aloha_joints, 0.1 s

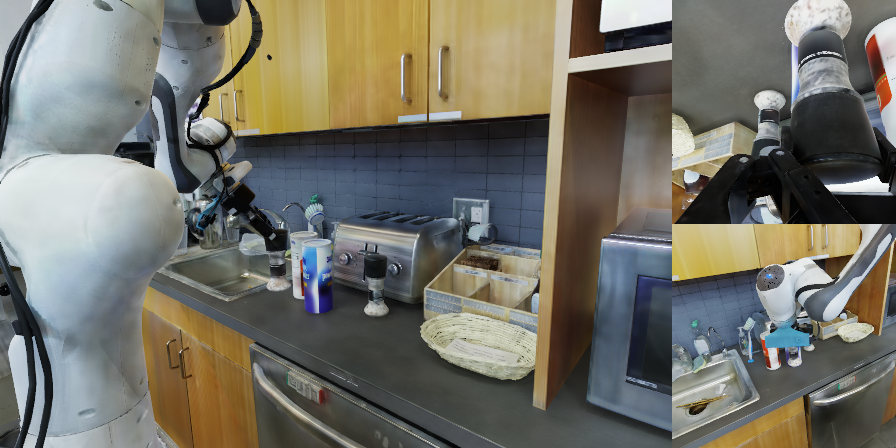R joints 16 20 30 -117 -63 122 120, 522 323 197, 51 -38 -77, 59 80 -1, 55. Camera -102 -438 418, 73 66 -19, 67 -74 -3
[0.281, 0.343, 0.519, -2.050, -1.095, 2.121, 2.102, 0.64]

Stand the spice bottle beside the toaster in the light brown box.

[0.190, 0.181, 0.501, -2.251, -1.098, 2.253, 2.092, 0.19]
